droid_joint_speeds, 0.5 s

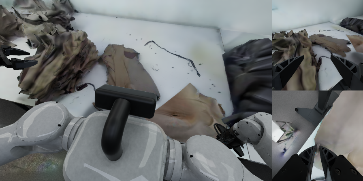R joints -23 26 0 -125 -13 -24 67, 190 -436 21, -2 2 -100, 82 58 -1, 10. L joints 3 39 -21 -94 -59 30 -76, 263 519 328, 73 -39 -56, -48 -88 -1, 90. Camera -65 -53 718, 56 14 -82, 24 -97 0

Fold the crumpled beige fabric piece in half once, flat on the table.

[0.10, -0.01, 0.44, -0.31, 0.21, 0.22, 0.57, 1.00, 0.00, 0.00, 0.00, 0.00, 0.00, 0.00, 0.00, 0.00]
